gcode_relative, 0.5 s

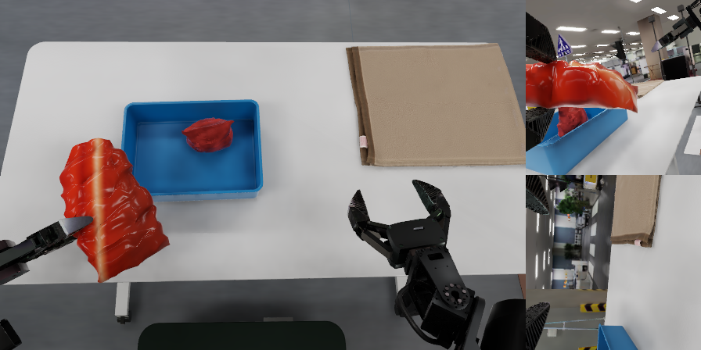R 421 -243 189, 92 14 -37, -16 99 -5, 95. L 346 262 168, 55 -83 -14, 16 26 -95, 48. Camera 139 -8 884, 38 -3 -92, 0 -100 3

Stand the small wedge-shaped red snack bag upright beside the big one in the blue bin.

T2 G91 G1 X7.4 Y-50.2 Z12.2 A15.0 B0.4 C-24.1 S44.5
